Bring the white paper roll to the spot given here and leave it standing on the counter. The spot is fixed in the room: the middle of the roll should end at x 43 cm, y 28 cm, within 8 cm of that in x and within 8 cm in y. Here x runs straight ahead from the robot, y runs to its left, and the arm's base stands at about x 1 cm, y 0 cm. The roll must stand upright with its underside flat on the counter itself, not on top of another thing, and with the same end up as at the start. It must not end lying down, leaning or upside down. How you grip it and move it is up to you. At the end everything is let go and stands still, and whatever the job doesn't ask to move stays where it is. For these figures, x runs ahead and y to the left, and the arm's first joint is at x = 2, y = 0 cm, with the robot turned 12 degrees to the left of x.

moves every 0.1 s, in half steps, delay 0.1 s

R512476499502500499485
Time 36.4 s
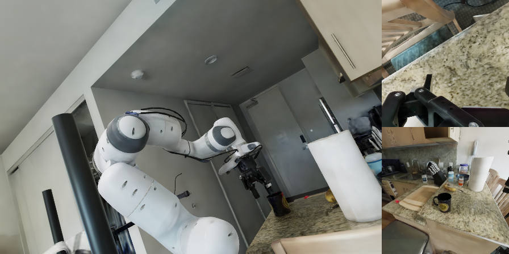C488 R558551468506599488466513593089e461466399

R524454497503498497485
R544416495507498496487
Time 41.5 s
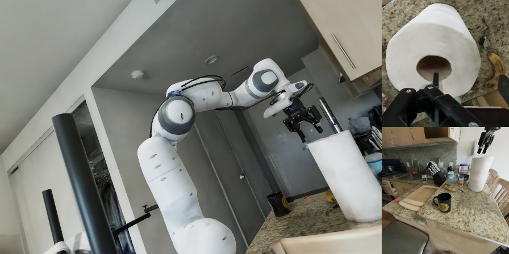C488 R623516458516598507462500592074e500462412

R499574498502500493500
R497556497502500493500
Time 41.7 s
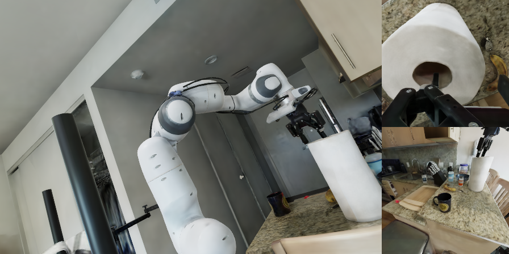C488 R624522459517598507462500592074e500462412

R495538497502500493500
R494520495502500493460
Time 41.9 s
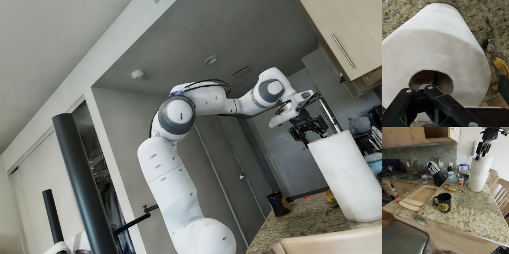C488 R624526459517598507462500592074e500462412

R493510496502500493460
R493504496503500495460
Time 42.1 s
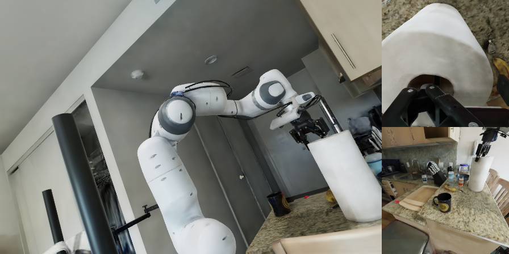C488 R624527459517598507462500592067e500462412

R493502496503500495460
R495502497503500495460
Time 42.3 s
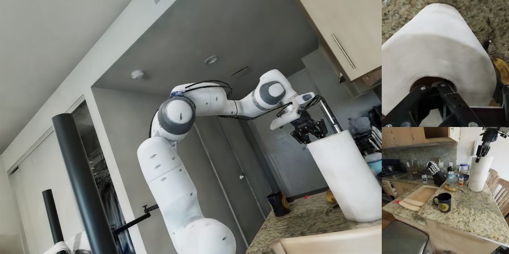C488 R624527458517598507462500593047e500462411

R493504498501500496460
R495506497501500496462
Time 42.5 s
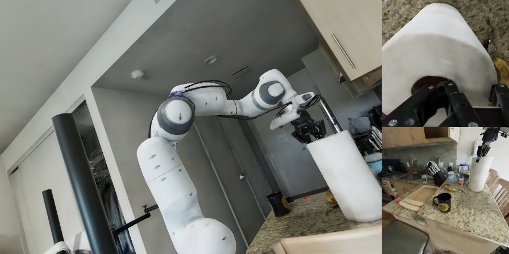C488 R624527458517598507462500593038e499462411

R496506499501498496462
R498506499499498498462
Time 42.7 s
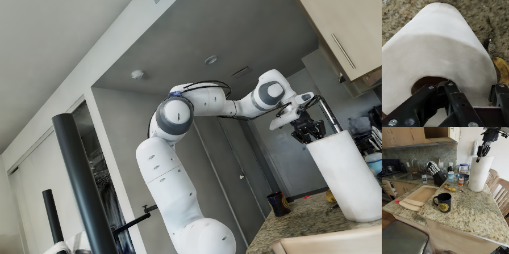C488 R623527458518598508462500593038e498462411

R498506501
R500506500
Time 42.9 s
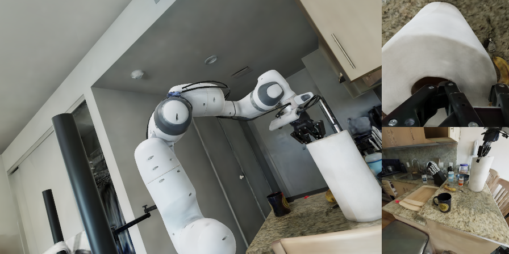C488 R623527458519598508462500592038e497462411

R500506500
R500506500
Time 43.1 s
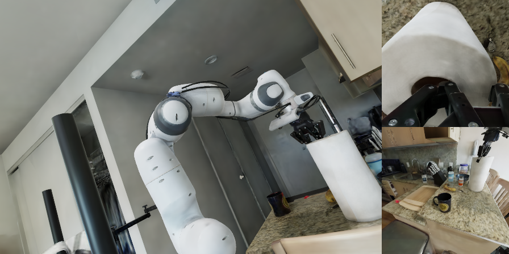C488 R623527458520598508462500592038e497462410

R499482502
R499460502
R493428506
R489396512
R491402513
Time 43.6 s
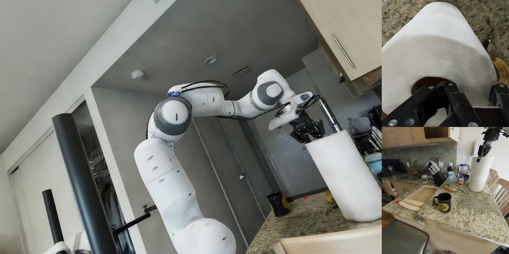C488 R622525458519598508461500592038e497462410

R495420510
R497448505
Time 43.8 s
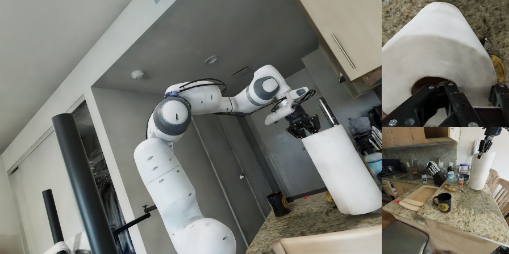C488 R622520459519598508460500592038e497462410

R501464504
R501470504
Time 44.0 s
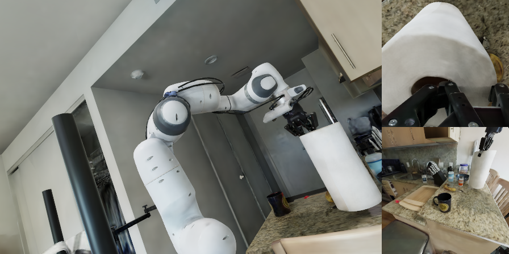C488 R621518459519598508460500592038e496462410

R503470503
R505472503
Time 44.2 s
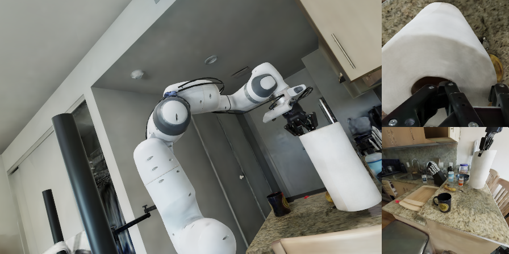C488 R621517459519598508460500592038e496462410

R507478502
R507490502
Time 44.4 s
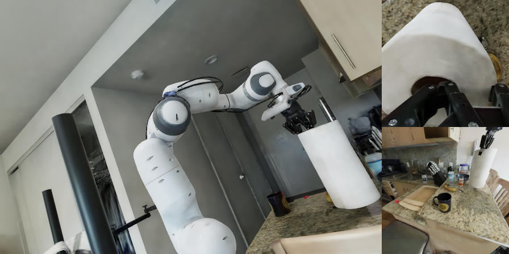C488 R621515459519598508460500592038e496462410

R507498502
R506504500
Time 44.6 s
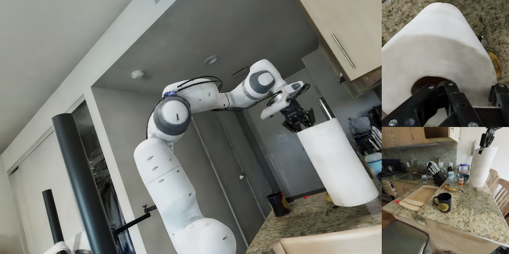C488 R621514460519598508461500592038e497462411

R504504499
R501502496
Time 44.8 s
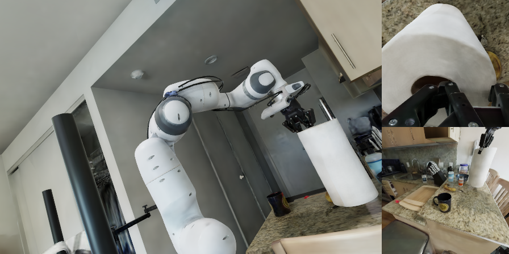C488 R622514460518598508461500592037e498462411

R499500496
R498498494
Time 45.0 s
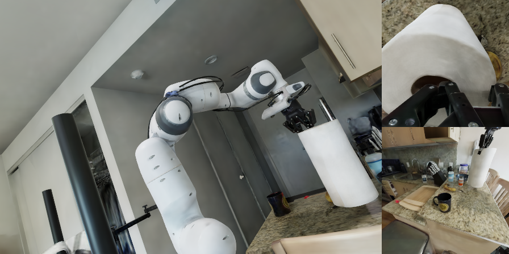C488 R622514460518598508461500592037e498462411

R499498496
R499498496
R497498497
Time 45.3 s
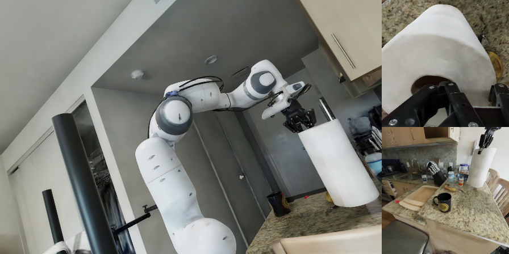C488 R622514460518598508461500592037e498462411

hold
hold
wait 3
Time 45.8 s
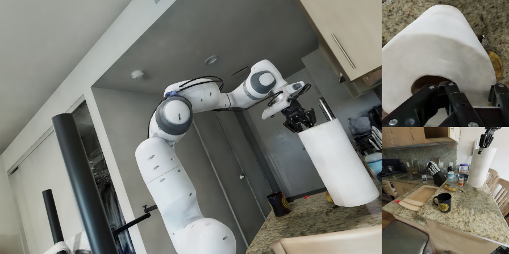C488 R622514460519598507461500592037e498462411

hold
hold
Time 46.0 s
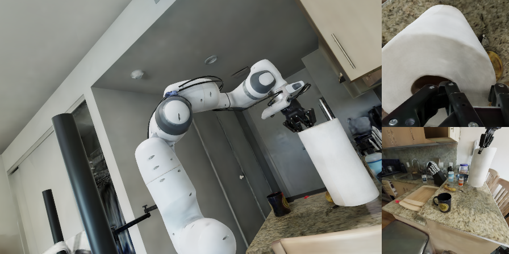C488 R622514460519598508462500592037e498462411

R498504501
R480504516
R463504532
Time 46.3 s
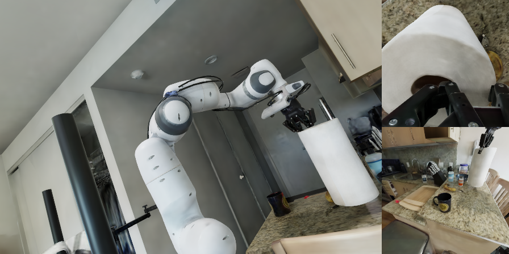C488 R622514460519598508461500592037e498462411

R444504550
R430502560
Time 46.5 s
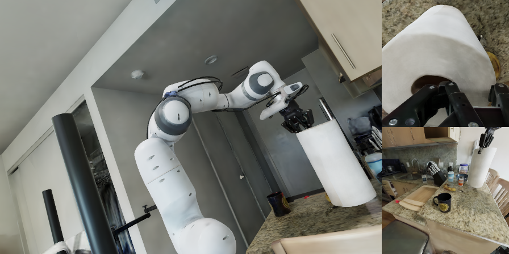C488 R620514462519598508461500592037e497462411

R432502553
R430502554
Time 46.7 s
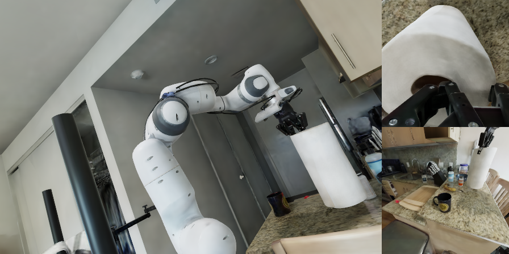C488 R615514467519598508461500592037e494462411

R430502554
R427504557
